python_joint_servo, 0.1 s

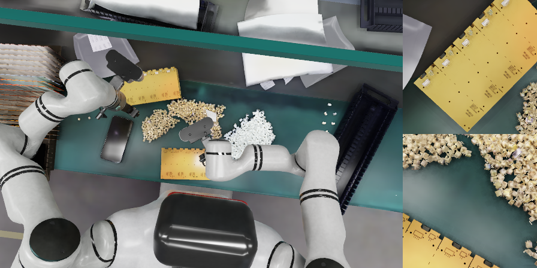R joints 61 113 -143 -99 -127 -93 239, 186 -31 21, 1 1 -100, 59 -81 0, 8. L joints -39 -81 108 101 113 105 -200, 292 244 110, 0 0 -100, -50 -87 0, 4. Camera 200 9 893, 5 0 -100, 12 -99 0
right.servo_j([1.060, 1.974, -2.503, -1.725, -2.212, -1.616, 4.165])
right.gripper.move(0.008)
left.servo_j([-0.684, -1.410, 1.879, 1.766, 1.978, 1.835, -3.489])
left.gripper.move(0.004)

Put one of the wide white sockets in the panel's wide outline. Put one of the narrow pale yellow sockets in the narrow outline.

right.servo_j([1.078, 1.961, -2.545, -1.702, -2.195, -1.560, 4.179])
right.gripper.move(0.000)
left.gripper.move(0.000)
